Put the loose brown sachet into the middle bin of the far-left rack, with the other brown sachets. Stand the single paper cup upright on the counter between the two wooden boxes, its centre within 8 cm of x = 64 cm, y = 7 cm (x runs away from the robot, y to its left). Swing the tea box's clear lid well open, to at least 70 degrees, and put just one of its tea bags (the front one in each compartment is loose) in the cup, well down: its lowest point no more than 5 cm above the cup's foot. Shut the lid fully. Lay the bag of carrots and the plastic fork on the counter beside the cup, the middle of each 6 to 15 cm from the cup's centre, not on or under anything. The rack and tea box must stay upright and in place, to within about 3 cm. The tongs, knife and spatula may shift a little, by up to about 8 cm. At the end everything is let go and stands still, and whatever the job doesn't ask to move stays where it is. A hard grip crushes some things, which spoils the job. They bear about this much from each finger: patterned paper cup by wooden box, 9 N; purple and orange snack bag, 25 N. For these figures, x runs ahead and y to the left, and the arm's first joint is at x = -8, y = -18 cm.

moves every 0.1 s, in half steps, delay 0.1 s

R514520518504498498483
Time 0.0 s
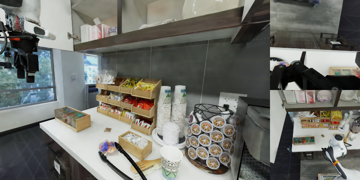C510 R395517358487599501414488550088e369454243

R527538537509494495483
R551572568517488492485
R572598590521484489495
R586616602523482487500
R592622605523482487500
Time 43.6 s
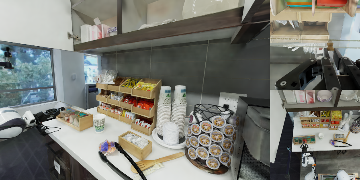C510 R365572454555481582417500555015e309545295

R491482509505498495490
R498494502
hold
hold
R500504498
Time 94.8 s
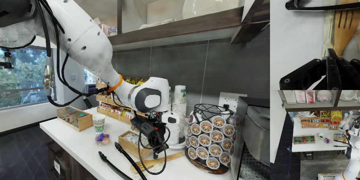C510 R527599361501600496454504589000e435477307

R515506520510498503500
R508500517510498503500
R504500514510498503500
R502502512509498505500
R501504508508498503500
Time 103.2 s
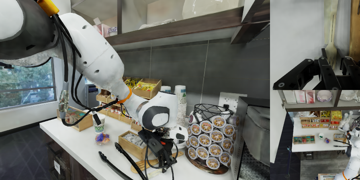C510 R536611360501600501460500591023e443488308

R541500521
R537500521
R535500520
R533500518
R530500516
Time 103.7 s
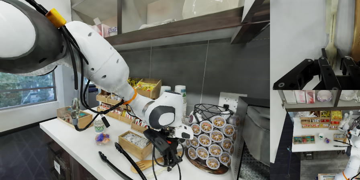C510 R541611362501600501460500592023e446493309

R530500516
R528500517
R524500515
R518500512
R513500510
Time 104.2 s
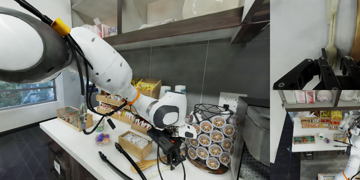C510 R545611363502600501460500592023e448497310

R509500509
R507500507
R505500507
R505500507
R505500505
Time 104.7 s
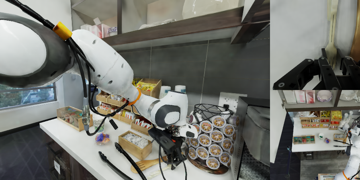C510 R546611364500600500460500592023e449498310

R503500506
hold
hold
hold
hold
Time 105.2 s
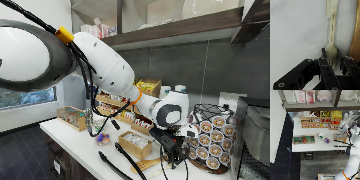C510 R546611365500600500459500591023e449499310

hold
R500478498
R500456498500504500490
R500418498500508500490
R498380498500512500490
R492354501500518500490
R484344502498520500490
R459368523498532500490
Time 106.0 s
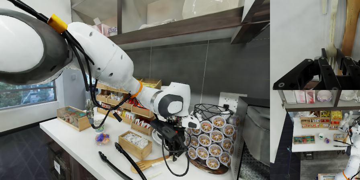C510 R547597366499600501463499593023e447495310

R435396545498540500490
R403436575496554499490
R379464594496562499490
R364478602496568501490
R362480602496572499490
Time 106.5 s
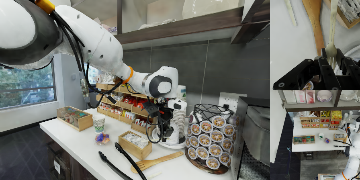C510 R532587383499600501491499600023e439488314

R368478600498574496490
R373474599499576496490
R377474596501572496490
R381476596501566496490
R385480595501552496490
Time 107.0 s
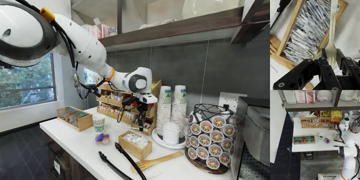C510 R508587406499600499531502595023e428486323

R389484595503540496490
R393486594504528498490
R400490597504518498490
R413504592504514498490
R425516588502510498490
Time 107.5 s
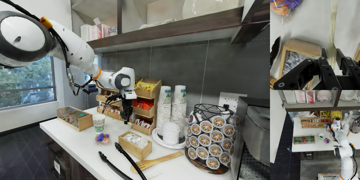C510 R486587425499600499544501590023e420488330

R448542567502510498490
R468562548502508498490
R488584530502508498490
R503596520504508498490
R508586515504508498490
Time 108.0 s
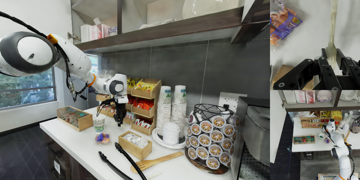C510 R477601432499600498544503590023e418495335

R508570515506508497490
R506540517506508497490
R506518517506506499490
R506502515506506499490
R504502514506506499490
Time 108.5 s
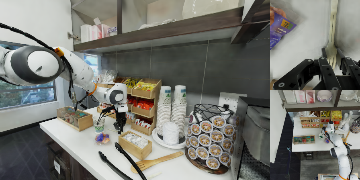C510 R478611432500600498545502589023e419502338

R504502512506506499490
R503502510506506499490
R503502510506506499490
R503502510506506499490
R503502508504506499490
hold
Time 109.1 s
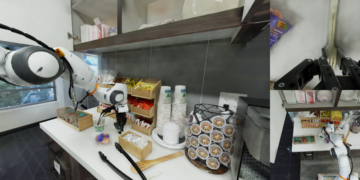C510 R478611434500600499546501589023e419502338

hold
hold
hold
hold
hold
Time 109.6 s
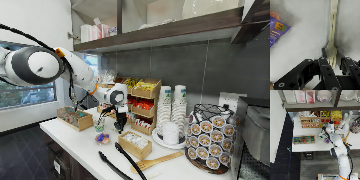C510 R478611434500600500547500588023e419502338

R500500498500500500514
R500500498500500500513
R500500498500500500513
R500500498500500500507
hold
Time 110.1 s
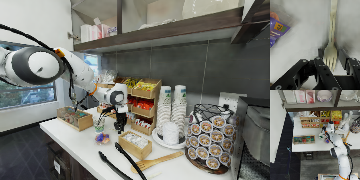C510 R478611434500600500548500588036e419502338

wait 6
R499478496
R499458496
R499422496
R498386498
R493362491
R490350481
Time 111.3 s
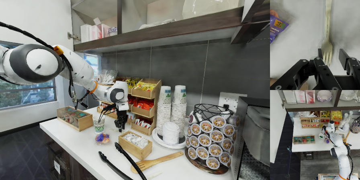C510 R480603435501600502548497588036e419498336

R489360459494498501500
R488376439494498501500
R488400409492498501500
R487418383492496501500
R486434355492496501500
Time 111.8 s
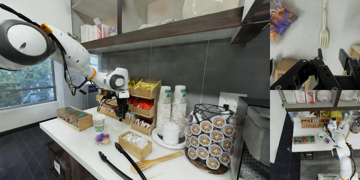C510 R481585429500600503549497587036e416485330

R485442339494494501500
R484448331496494501500
R484450325498492498500
R482452325498492498500
R480452327498492498500
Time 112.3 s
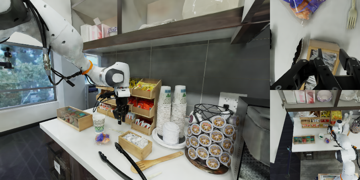C510 R483580403499600500550500586036e412469317

R479454353500492498500
R479458382500492498500
R480464424499492496500
R482470456499492496500
R487476477499492496500
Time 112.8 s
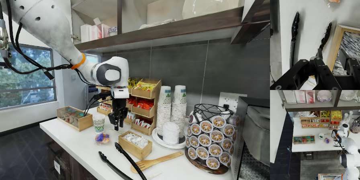C510 R481576384498600501551500586036e409460304

R492478487499492496500
R497480490499492496500
R497478492499492496500
R497478494499492496500
R496482497
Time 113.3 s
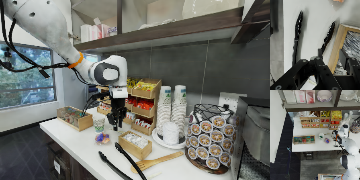C510 R481575383500600500548500588036e408458302

R496490497
R498498498
R500504498
R502506498
R502504500
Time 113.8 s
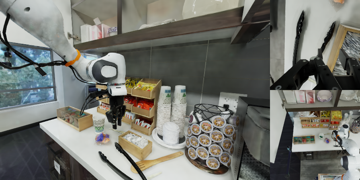C510 R480573382500600501547499588036e407457300

R502502502
R502502504
R502502504
R502502504
R502502502
R502502502
R502502502
R502502502
R502502502
R502502504
R504500503
R504500503
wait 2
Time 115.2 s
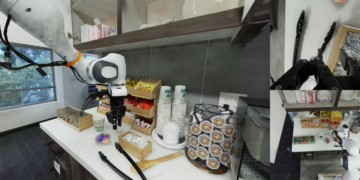C510 R480574382500600500547499588036e407457301

hold
hold
hold
hold
hold
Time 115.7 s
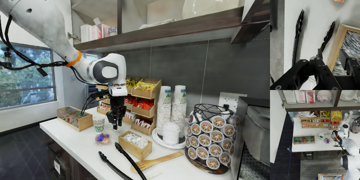C510 R480574383501600500547499588036e407458301

done
